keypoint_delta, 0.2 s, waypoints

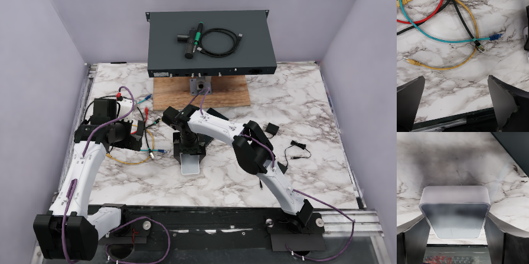R -32 946 405, 0 100 -4, 100 0 7, 70. L -246 797 413, 13 83 54, 97 -1 -23, 90. Camera 965, 0 87 49, 100 0 0

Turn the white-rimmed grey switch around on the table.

R503500502508500509487501506 L500501499500500501500500501
